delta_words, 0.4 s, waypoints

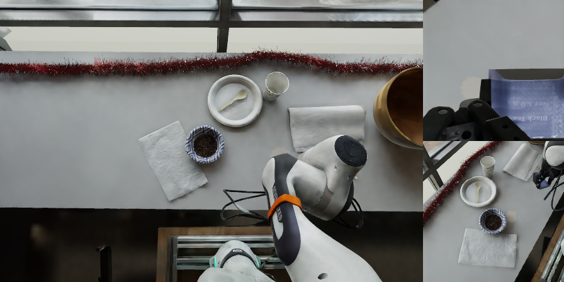R 254 808 31, -7 99 -12, -81 1 58, 63. Camera 940, 0 98 19, 100 0 0

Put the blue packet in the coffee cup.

R right 2 up 73 away 61 tipnear 8 ccw 20 tipleft 5 close 1
